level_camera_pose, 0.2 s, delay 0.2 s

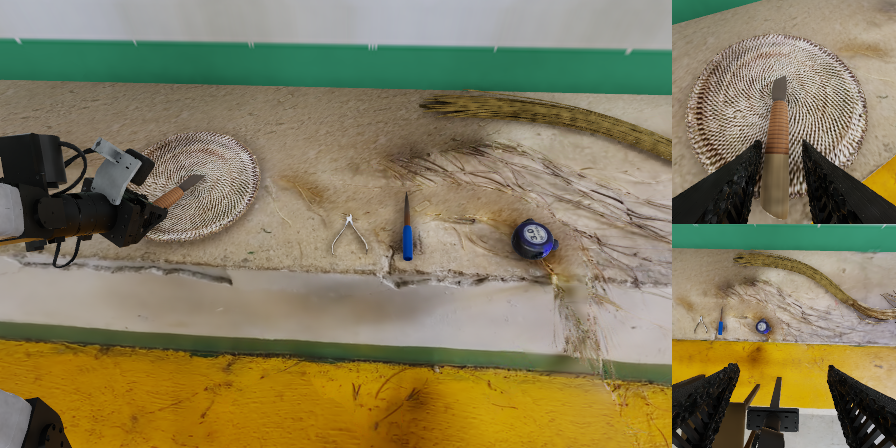R 368 302 295, 2 87 49, 100 1 -7, 94. L -309 583 454, 39 69 60, 83 2 -56, 43. Camera 622, -2 81 58, 100 3 0
R592575324502587549600501493094 L423646363539569560583502444043

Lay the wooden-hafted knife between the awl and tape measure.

L424648367540570559583500444044
